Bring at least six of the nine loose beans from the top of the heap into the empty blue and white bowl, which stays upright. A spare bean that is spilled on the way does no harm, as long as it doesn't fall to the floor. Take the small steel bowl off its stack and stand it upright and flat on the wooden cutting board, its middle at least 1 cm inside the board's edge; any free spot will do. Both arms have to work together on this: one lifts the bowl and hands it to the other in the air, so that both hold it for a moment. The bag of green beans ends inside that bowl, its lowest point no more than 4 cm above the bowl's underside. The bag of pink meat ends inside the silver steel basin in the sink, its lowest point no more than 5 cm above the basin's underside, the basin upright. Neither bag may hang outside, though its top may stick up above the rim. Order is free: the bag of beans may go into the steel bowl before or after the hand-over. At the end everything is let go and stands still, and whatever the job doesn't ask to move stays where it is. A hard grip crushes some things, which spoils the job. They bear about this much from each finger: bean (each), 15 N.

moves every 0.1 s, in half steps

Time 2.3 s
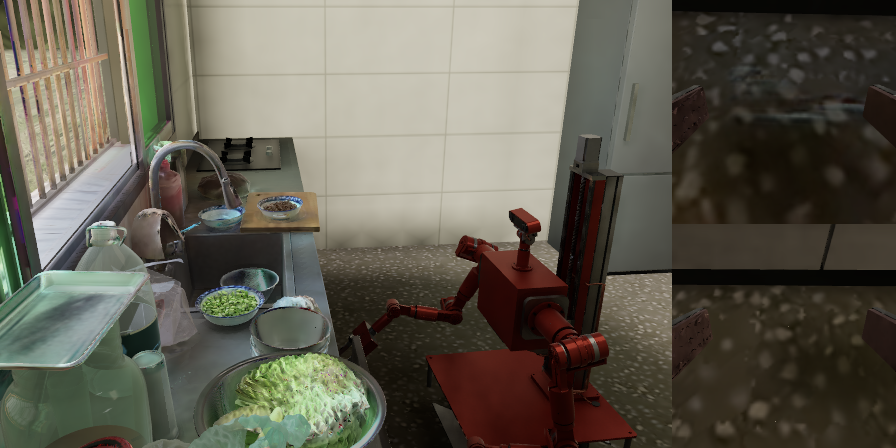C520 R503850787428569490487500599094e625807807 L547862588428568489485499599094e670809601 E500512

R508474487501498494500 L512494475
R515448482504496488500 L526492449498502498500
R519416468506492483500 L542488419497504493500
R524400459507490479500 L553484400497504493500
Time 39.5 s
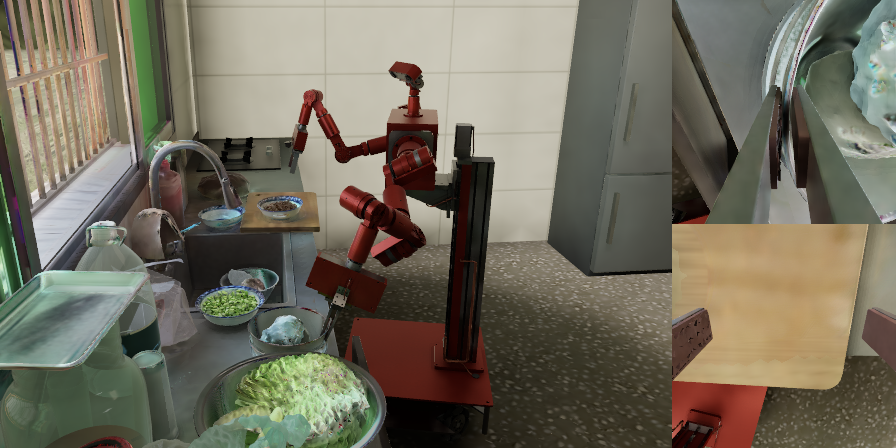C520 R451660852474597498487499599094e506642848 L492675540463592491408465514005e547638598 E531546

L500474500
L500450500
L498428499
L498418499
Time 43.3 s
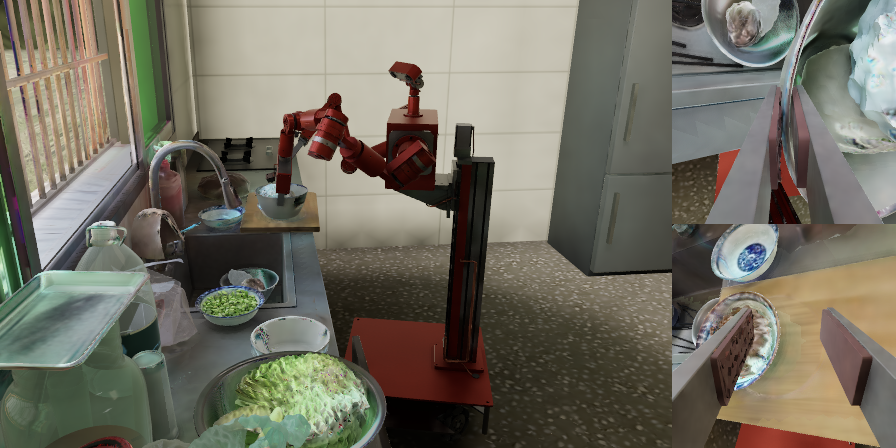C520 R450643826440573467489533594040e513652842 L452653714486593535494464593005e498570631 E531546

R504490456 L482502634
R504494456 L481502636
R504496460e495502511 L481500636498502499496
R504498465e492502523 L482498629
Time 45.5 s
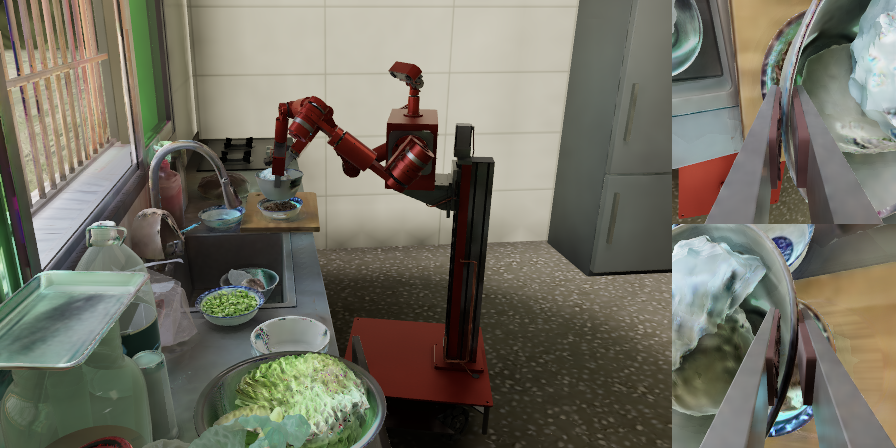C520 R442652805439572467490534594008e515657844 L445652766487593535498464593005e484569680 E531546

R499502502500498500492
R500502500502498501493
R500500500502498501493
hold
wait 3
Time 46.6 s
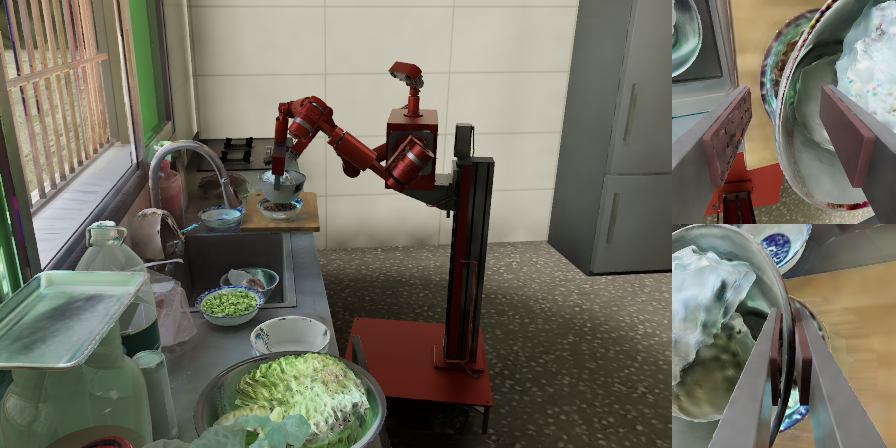C520 R442654806440573468489532594006e516657844 L445652766487593535498464593040e484569680 E531546

R500498500498502499495
hold
hold
L503484493
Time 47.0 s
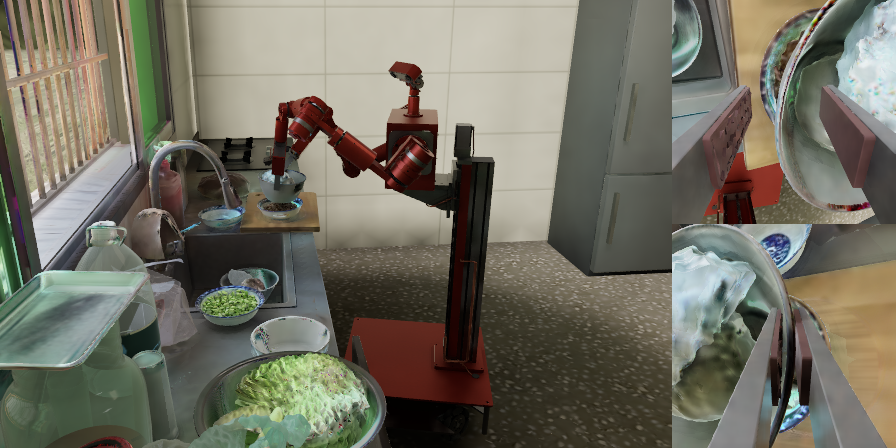C520 R442654806440573468489533594006e516657844 L445652766487593535498464593040e484569680 E531546

L505468487
L507452483
L508446482
L505450483
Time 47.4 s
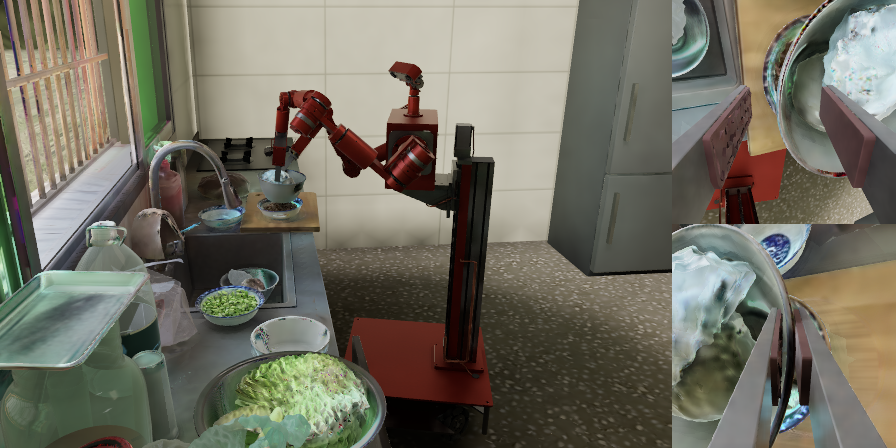C520 R442653806440573468489533594006e515657844 L446642762487593536498464593040e486565676 E531546

L504460484
L504478491
L501494498
hold
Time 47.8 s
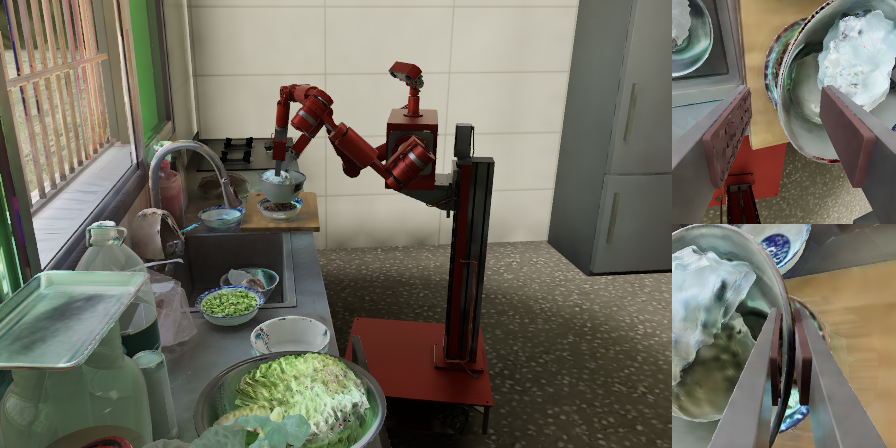C520 R442653806440573468490533594006e515657844 L447638761487592536498464593040e488563674 E531546

hold
R500502526 L502508475496498498500
R498502551500502500495 L504516450493498497500
R495504583499506497495 L506524420489498495500
R496502601497508497495 L506530398485496494500
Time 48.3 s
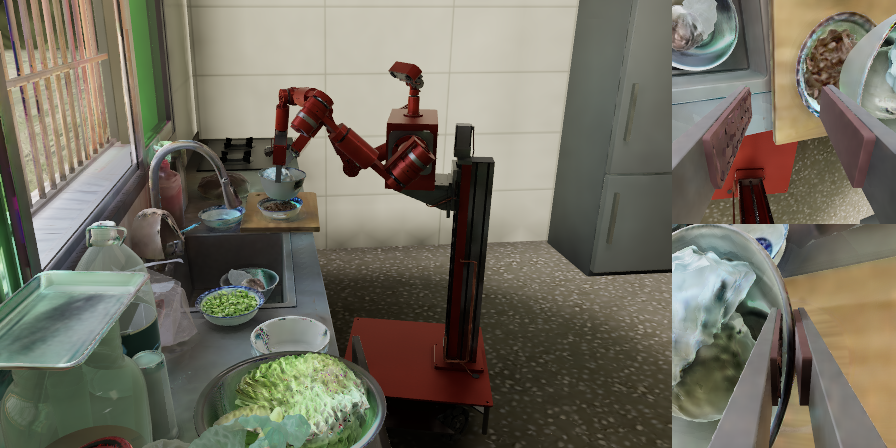C520 R442654818440573468492534594006e515658851 L448642748489595530496470595040e488564667 E531546

R497504620496510498495e498506577 L508534384483496493500
R496504627496508498495e500506582 L508536378483496493500
R495504630497508497495 L507536375482496492500
R494504632497510497495 L506536372482496492500
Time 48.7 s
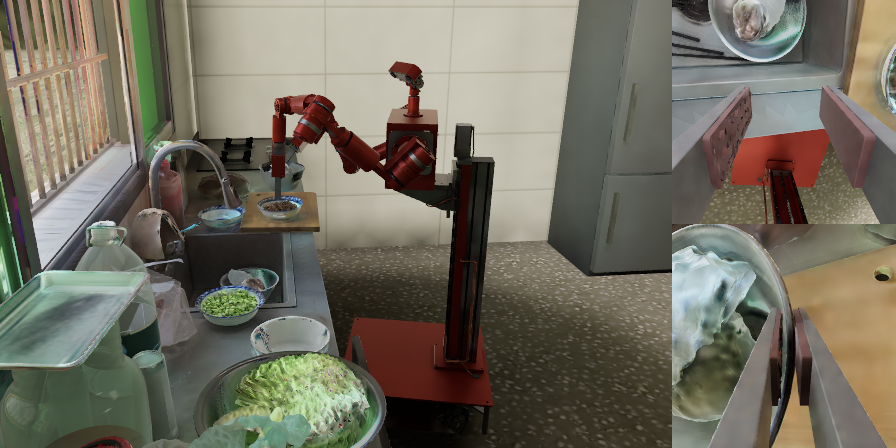C520 R440655845439574470499537593006e515659867 L450650722494598516492483598040e489565654 E531546

R496512616498510499495 L503532375483496493500
R497520599498508499495 L500530376483496493500
R498544571 L497528373483494493500
R499562543 L493526373483492493500
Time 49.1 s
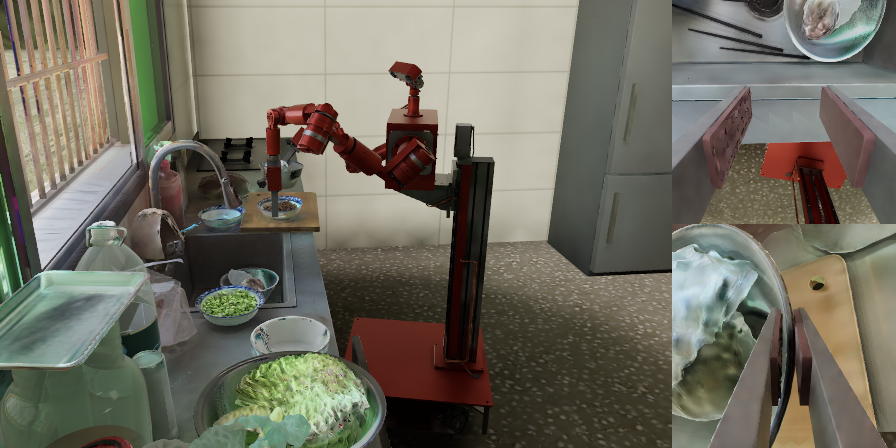C520 R440661864438573473504538593006e519663877 L449656695499600503488497599040e492570641 E531546

R501568524 L488522373491472496500
R499566517 L485520372498454499500
R501550509 L478516371501450503500
R501532503 L475514374500450504500
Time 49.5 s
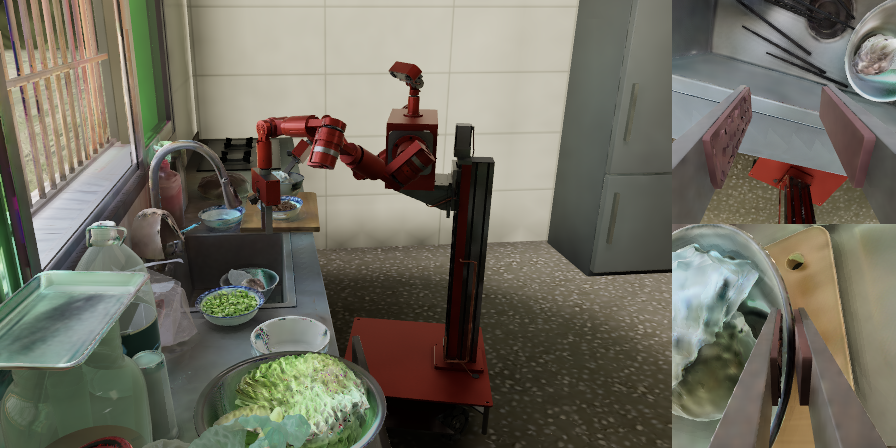C520 R440672867438574473504538593006e526669878 L446660671499600500462499593040e497575628 E531546

R500524500 L472510375501450503500e535520448
R500522500 L470508375501450503500e529518458
R502514501 L468506376500450504500
R502506501 L468508374501450503500
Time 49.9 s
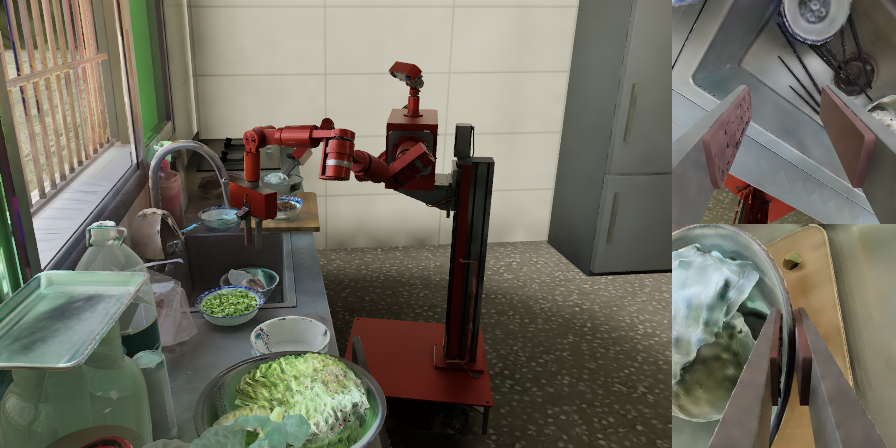C520 R439675868437572472505539592006e528671878 L438662641496600500427497568040e503580618 E531546

L468508374501450503500
L468508376499450502500
L471508384499454502500
L473508393501458503500
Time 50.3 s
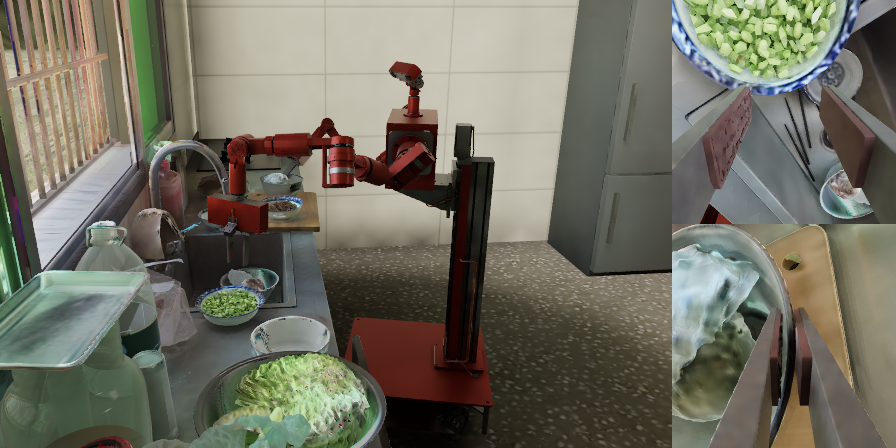C520 R439675868437572472505539592006e528671878 L432664615494600498408495538040e502584616 E531546

L480508413502466501500
L484506435500474500500
L492504468500486500500
L499502493
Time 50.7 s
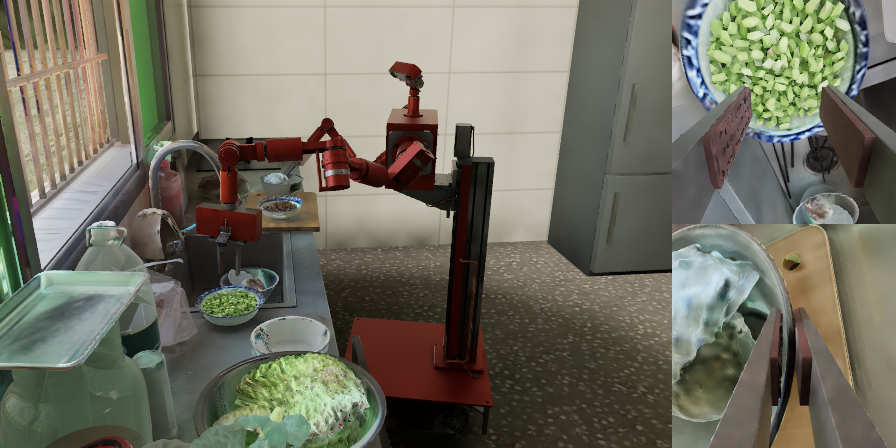C520 R439675868437572472504539592006e528671878 L429665603494600498403495523040e498586619 E531546

hold
hold
hold
R500502500501498498530 L501504498498516499475
R500502500501498498530 L504506495498530499475
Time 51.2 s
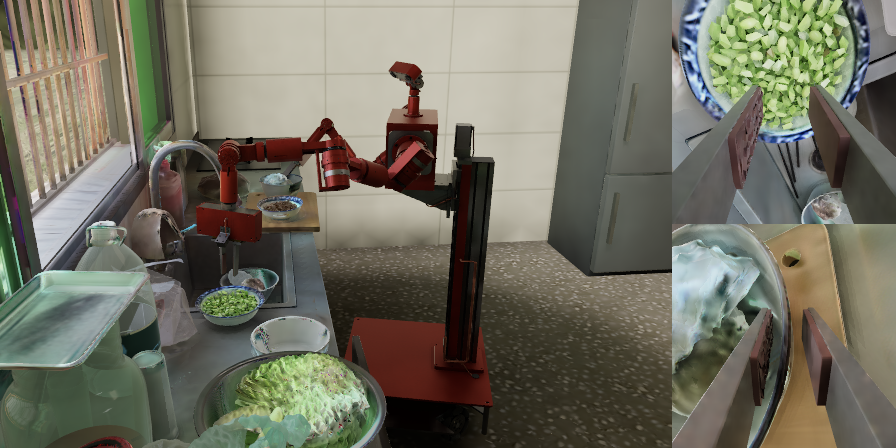C520 R439675867438573472504539592026e528671878 L429665603494600498405495531023e498587619 E531546

R500500500500500500517 L505508493498540499489
L505510493498548499500
R513484505 L506512492496552498500
R526470511 L506512492496554498500
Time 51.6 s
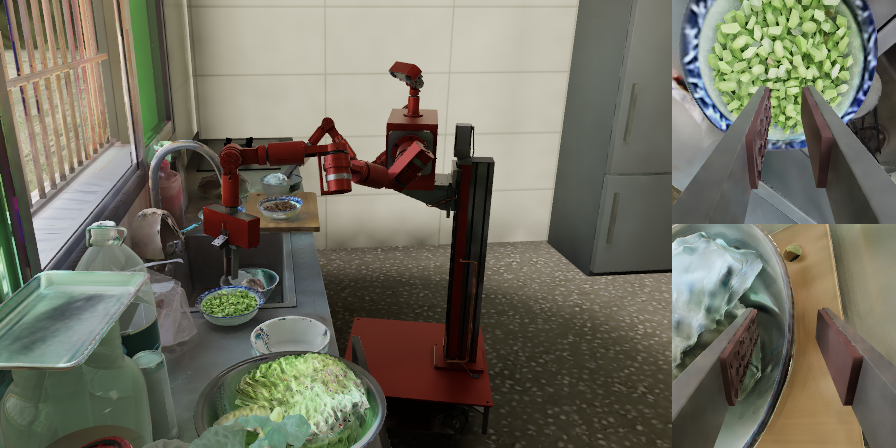C520 R441674868438574472504538592035e528671878 L430667602495600498423497564017e500589617 E531546

R534458517 L506510492499554497500
R542452520 L506510492499554497500
R536456517 L506512492496554498500
R531462513 L506512492496556498500
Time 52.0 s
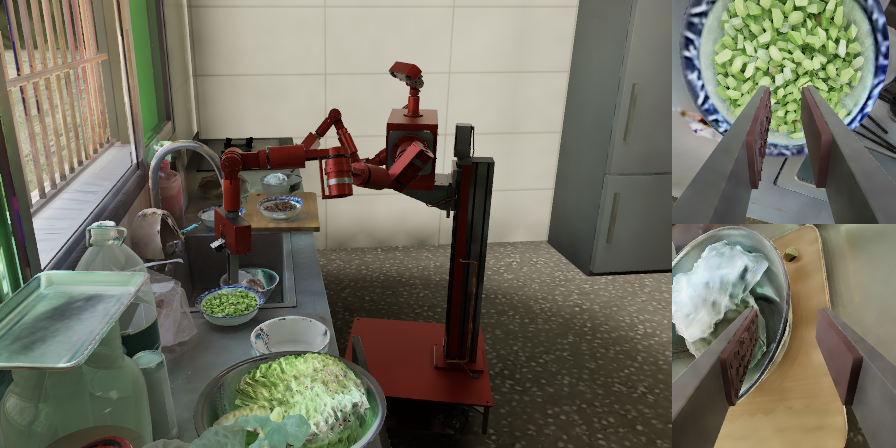C520 R448666871438574472504538592035e526668882 L431669600495600498452499588017e500590616 E531546

R517478507 L504512491498554499500
R503494503 L506512492498554499500
L506512492497554497500
L506512492497554497500
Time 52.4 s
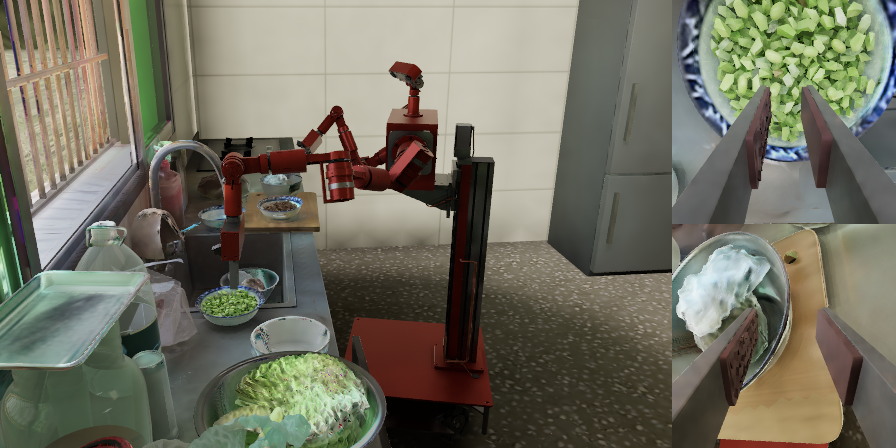C520 R450663872438573472504538592035e525667883 L432672598496600498498502600017e501593614 E531546

L506512492498552499500
L506510492498552499500
L505508493498542499500
L502508494498534499500
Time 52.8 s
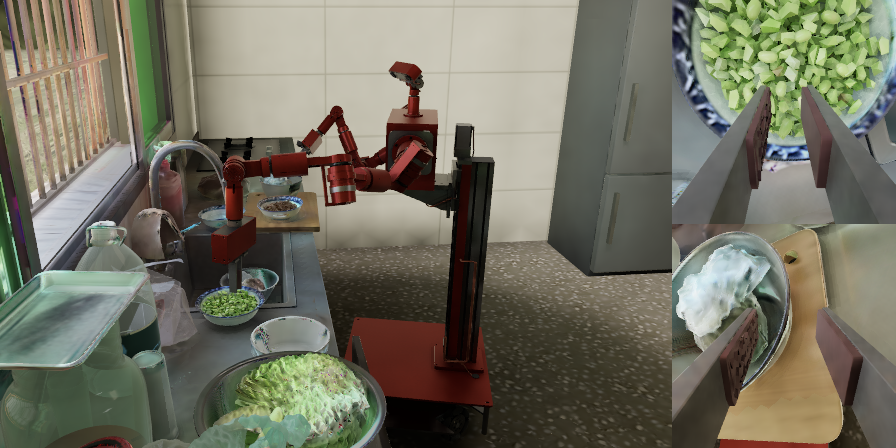C520 R450663872438573472504538592035e525667883 L433674597496600498534503594017e502594613 E531546

L502504496498518499500
hold
hold
hold
L499520497501500498500
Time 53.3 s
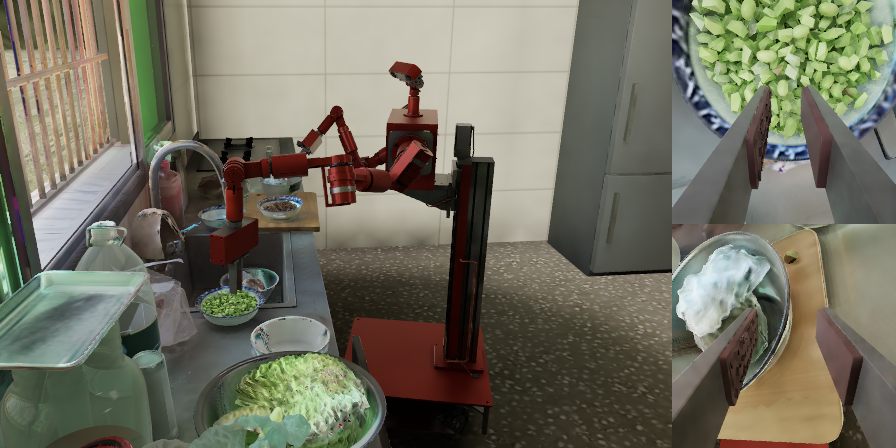C520 R450663872438573472504538592035e525667883 L433675597496600498538503592017e502595613 E531546

L496538494
L499536497
L500528500
L500516500
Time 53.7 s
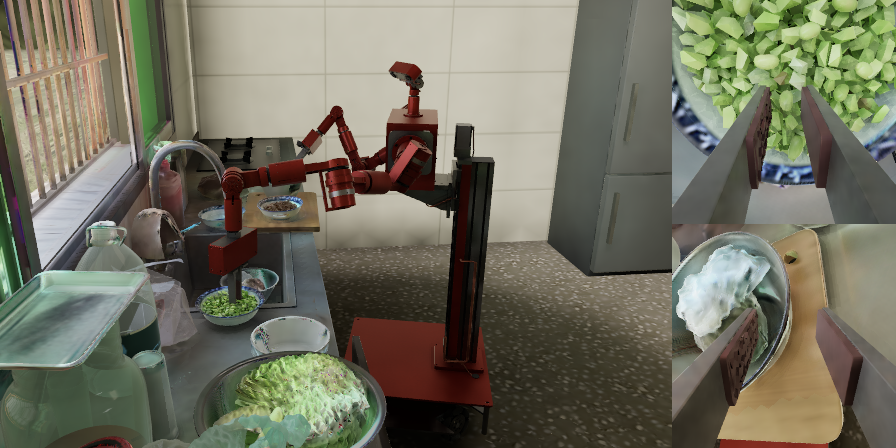C520 R450663872438573472504538592035e525667883 L433681596497600498538503592017e500597614 E531546

L500510500
L500504500500502500491
L501502498500502500491
hold
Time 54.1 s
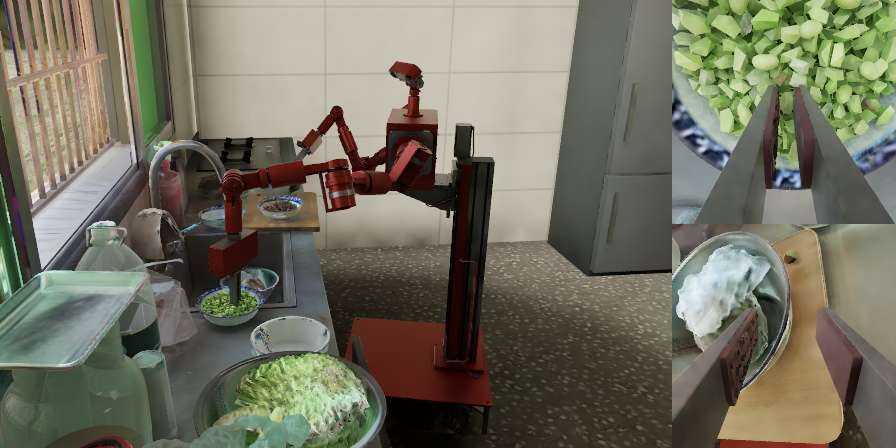C520 R450663872438573472504538592035e525667883 L433682596497600498539503592008e500598614 E531546

hold
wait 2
L500482500
L500464500
L497456501
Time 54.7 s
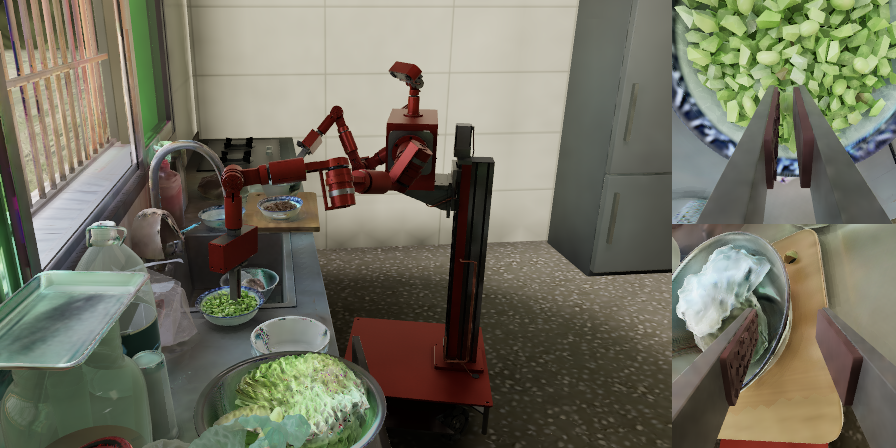C520 R450663872438573472504538592035e525667883 L433678596497600499539503592007e500596614 E531546

L497458501
L500476500
L500492500
hold
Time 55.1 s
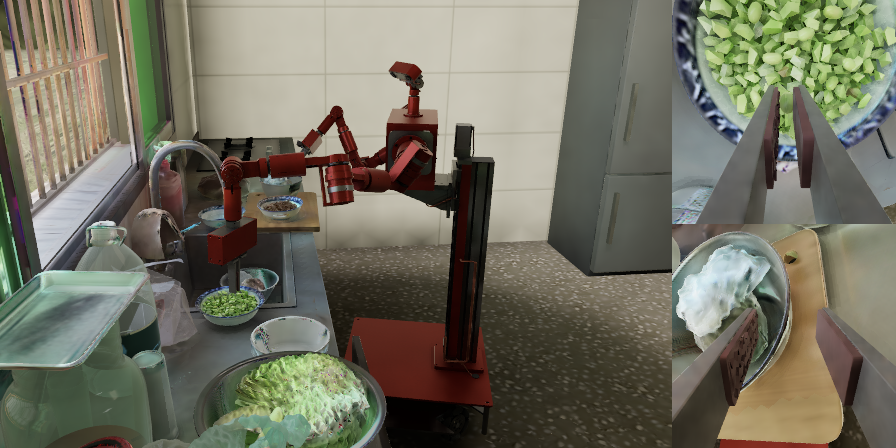C520 R450663872438573472504538592035e525667883 L433674596497600498539503592007e501594614 E531546

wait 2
L504492526501496498500
L509486551501492498500
L513480582502488501500
L518478601502484501500
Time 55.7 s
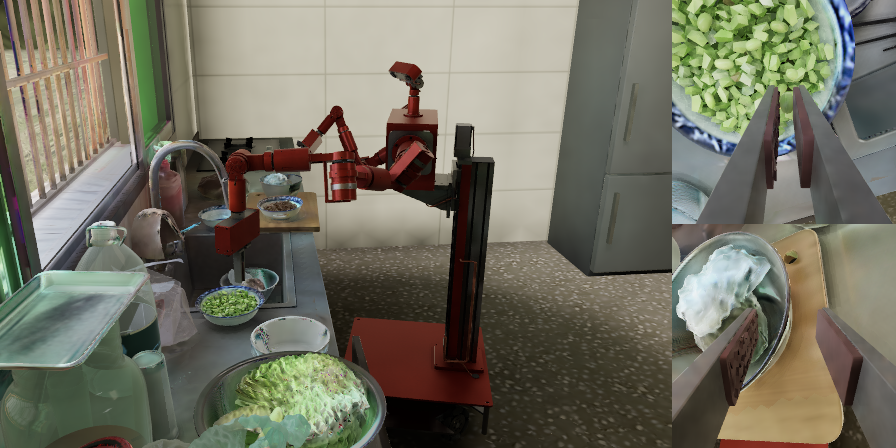C520 R450663872438573472504538592035e525667883 L435671610498600499531502595007e503592613 E531546

L520482617502484501500
L523488625500482500500
L525496626501482498500
L526500630501484498500
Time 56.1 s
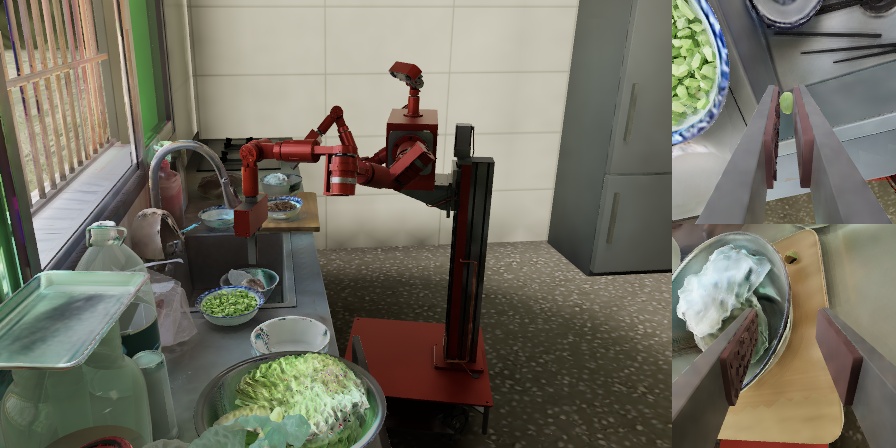C520 R450663872438573472504538592035e525667883 L441669636499600499516501599007e504587614 E531546

L525502630501484498500
L525502626502482501500
L524502629502482501500
L524502629501482498500
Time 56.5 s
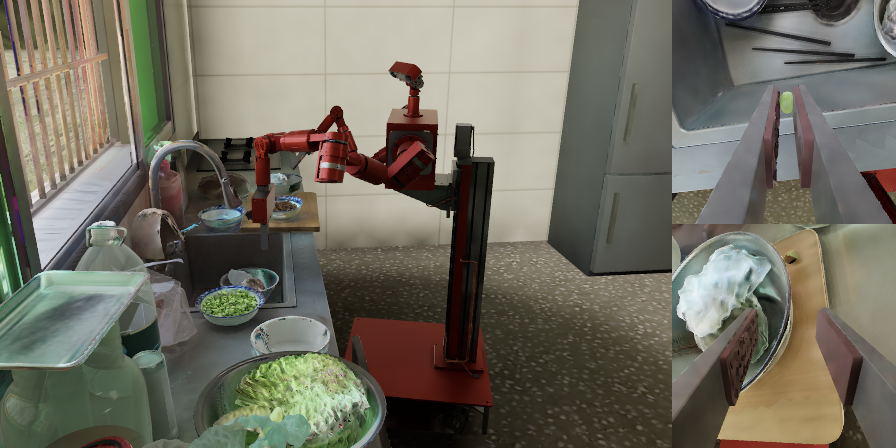C520 R450663872438573472504538592035e525667883 L446670660499600500503500600007e499582620 E531546

L514502632501482498500
L505502632501482498500
L490502632502496505500
L478502630503508512500
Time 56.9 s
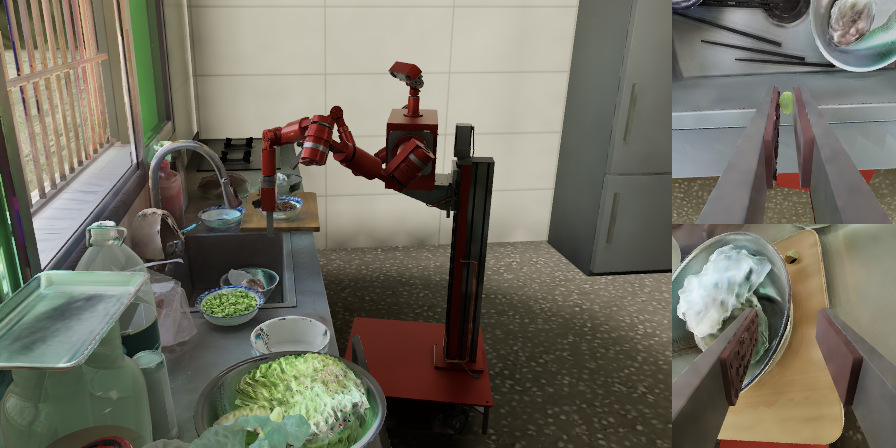C520 R450663872438573472503538592035e525667883 L446670691497600502494498600007e489575640 E531546

L464502626505518519500
L453502626505528524500
L442500621507532525500
L435500618507530525500
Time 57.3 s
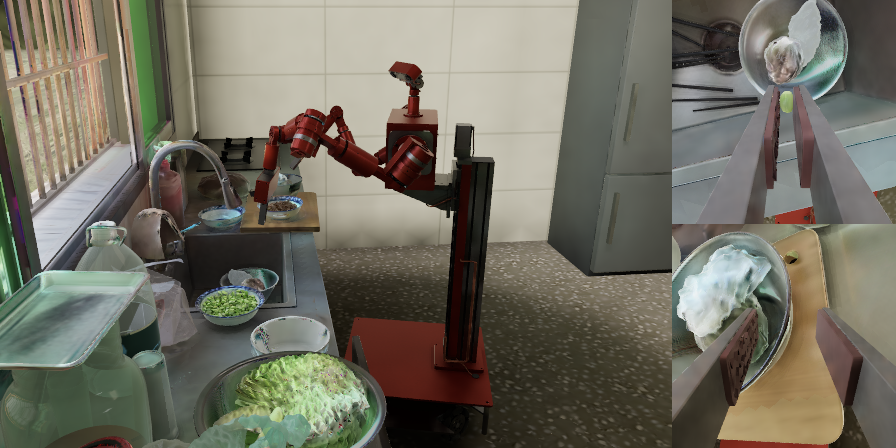C520 R450663872438573472503538592035e525667883 L434670718480598509514494599007e483574657 E531546

L432500615505528524500
L432500615505530524500
L435502612505530524500
L434502615507528525500
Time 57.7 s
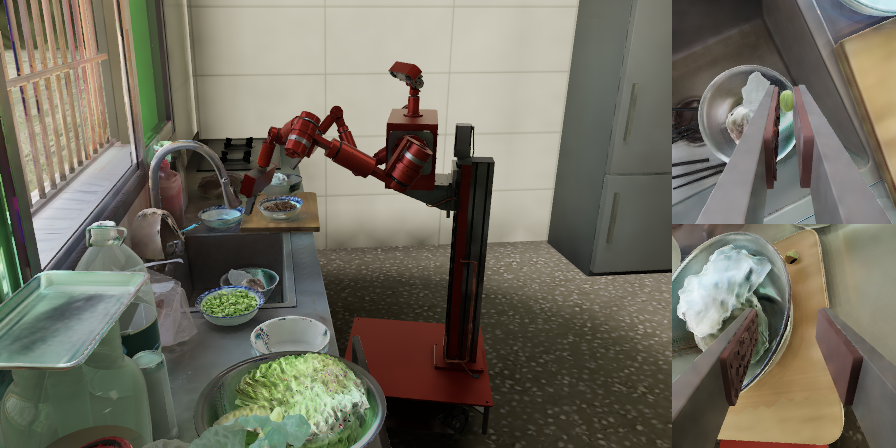C520 R450663872438573472503538592035e525667883 L421669739467593517534494594007e479578670 E531546

L433500613508528523500
L432500615505530524500
L436516605506526522500
L440530596507524520500
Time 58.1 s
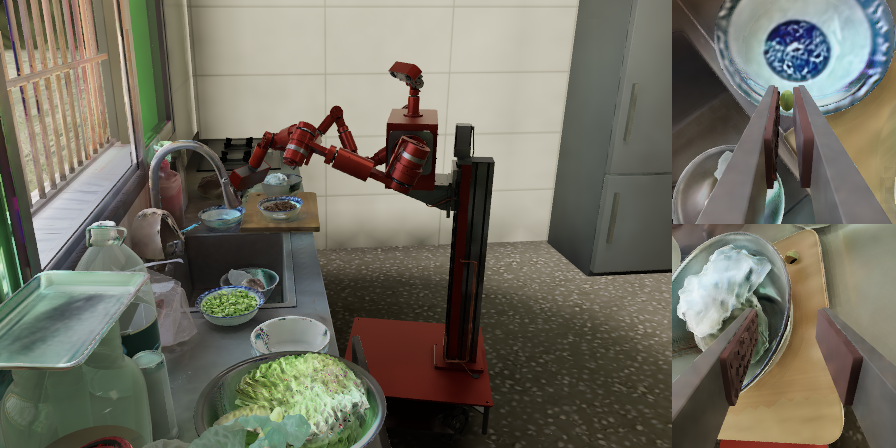C520 R450663872438573472503538592035e525667883 L404670766455583532555498583007e476590687 E531546

L448550571506518516500
L453564554507510509500
L464566539504506506500
L475560528505504504500
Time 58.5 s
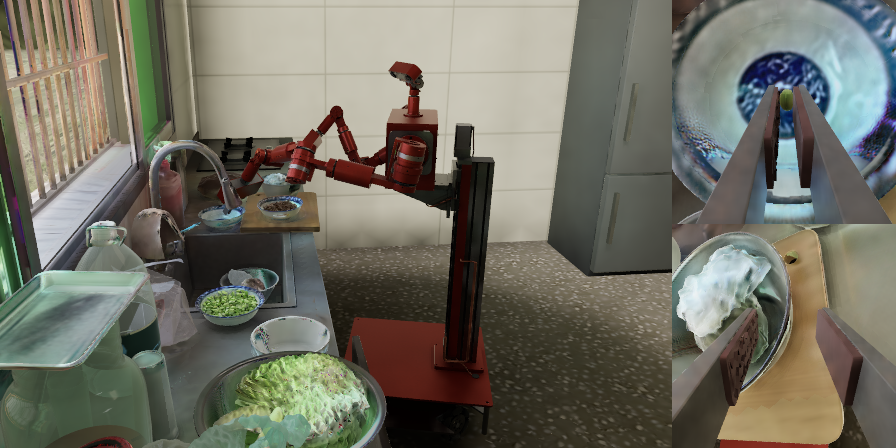C520 R450663872438573472504538592035e525667883 L395681776452579538562500579007e475605696 E531546

L489534515
L500512504
hold
hold
hold
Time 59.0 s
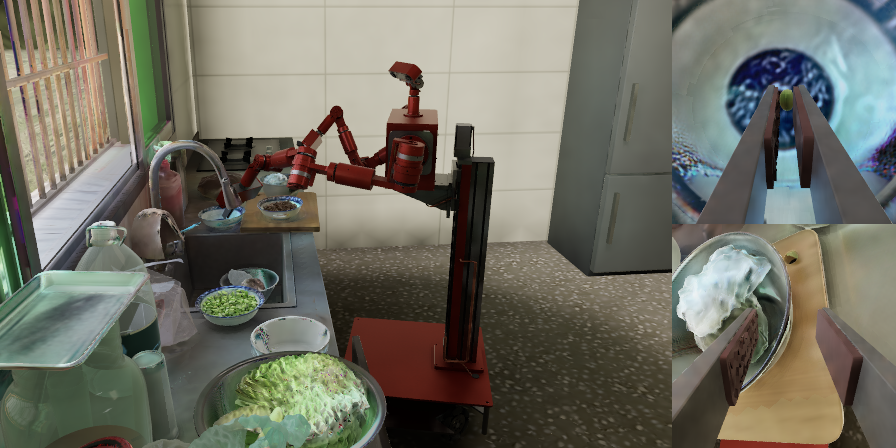C520 R450663872438573472504538592035e525667883 L394686777452578540562499578007e475609698 E531546

L500498500500500500508
L500498500500500500508
L513476490499498497500
L526454480495496496500
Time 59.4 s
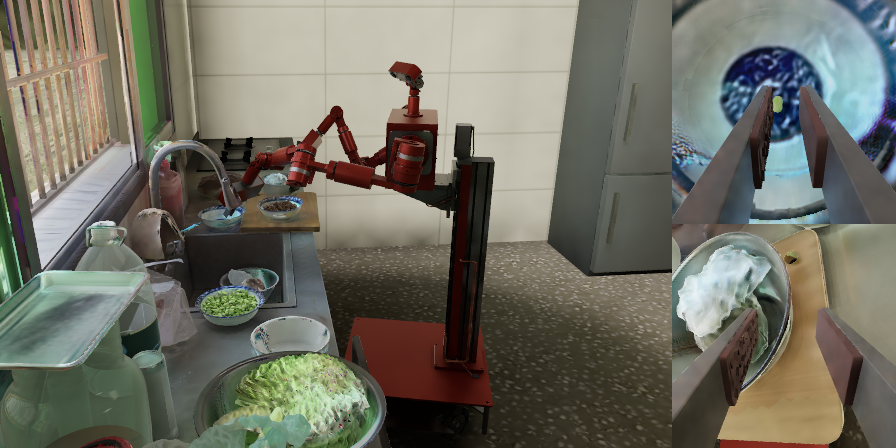C520 R450663872438573472504538592035e525667883 L396682777453579539562498579015e475605696 E531546

L539432458492494494500
L553424442492492492500
L558440414494482484500
L567466393492472477500
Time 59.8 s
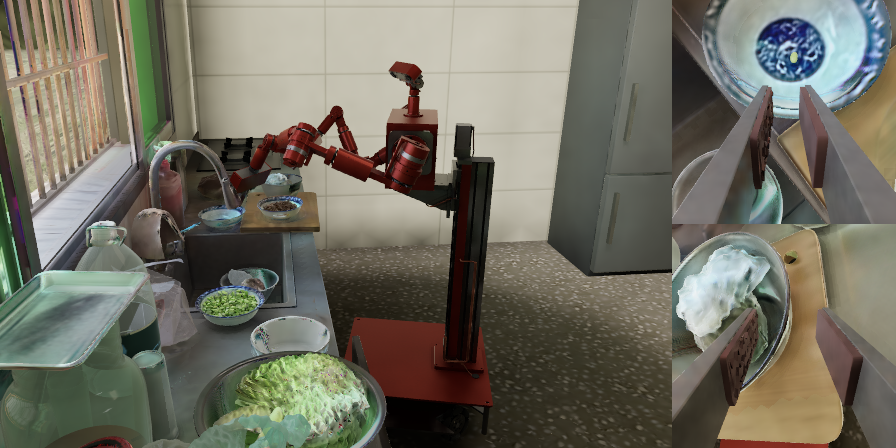C520 R450663872438573472504538592035e525667883 L408671762457585530553497585015e476588684 E531546

L566484389493470475500
L566492385493472475500
L567498383493470475500
L569498383493470475500
